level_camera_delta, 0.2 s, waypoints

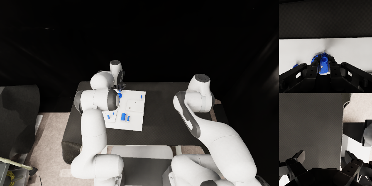R 293 894 474, -1 100 -3, -1 -3 -100, 85. L -175 1134 833, 0 100 0, 99 0 -10, 14. Camera 1202, 0 82 57, 100 0 0

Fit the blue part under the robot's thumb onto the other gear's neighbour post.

L501500499500500500486
